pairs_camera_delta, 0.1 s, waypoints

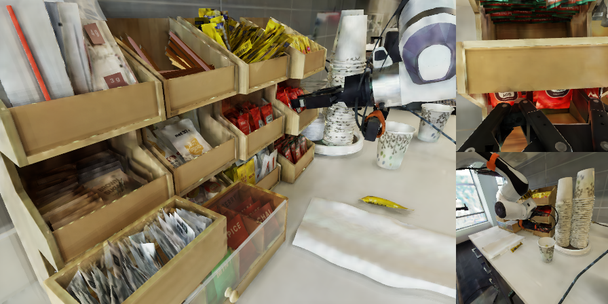R 172 -126 689, -83 5 55, -51 34 -79, 54. Camera 375, -2 -91 -42

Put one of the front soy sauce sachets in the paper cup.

position x=+2 y=-1 z=-2 rotation rx=+0.2 ry=+0.1 rz=-0.1 grip=+1
